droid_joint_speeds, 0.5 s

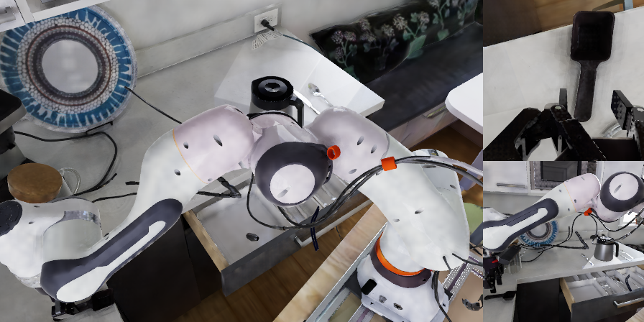R joints 35 53 26 -69 -25 117 -1, 471 593 63, 0 -1 -100, -89 45 0, 50. Camera -39 558 936, 46 -46 -76, -71 -71 0

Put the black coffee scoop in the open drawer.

[0.02, 0.06, -0.03, -0.02, -0.01, 0.08, 0.01, 0.44]
